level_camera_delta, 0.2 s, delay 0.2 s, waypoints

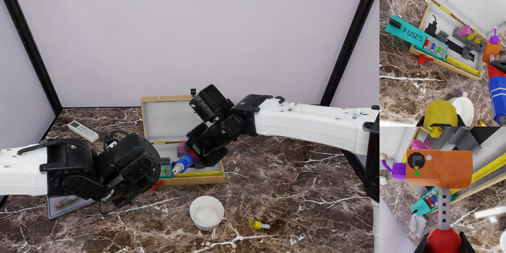R 3 518 491, -44 83 33, 63 55 -55, 30. L -111 492 383, 22 75 62, 79 -51 34, 30. Camera 663, -1 65 76, 100 1 0

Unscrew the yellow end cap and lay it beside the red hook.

R499501500500501500488 L465574511453506518489
